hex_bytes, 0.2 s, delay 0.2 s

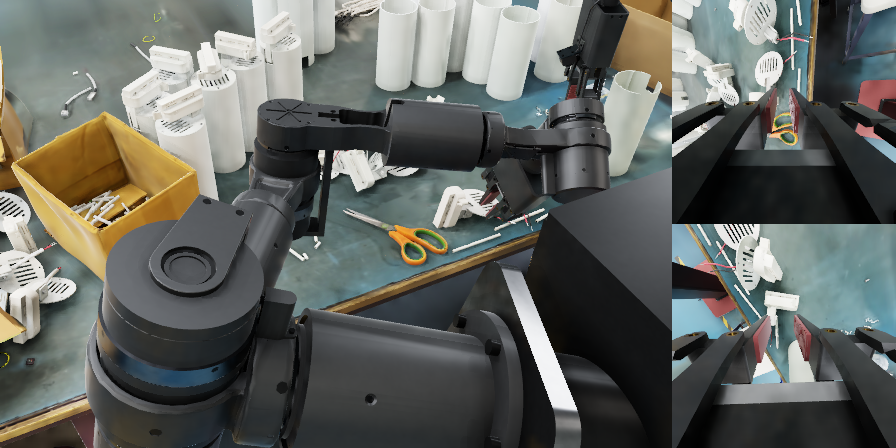R 437 664 975, -1 100 -4, -2 4 100, 31. L 259 703 773, -2 85 52, 36 50 -79, 16. Camera 817, 0 69 72, 100 0 0

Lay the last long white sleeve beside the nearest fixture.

8008008008008008009F98097F87F0800800800CB9
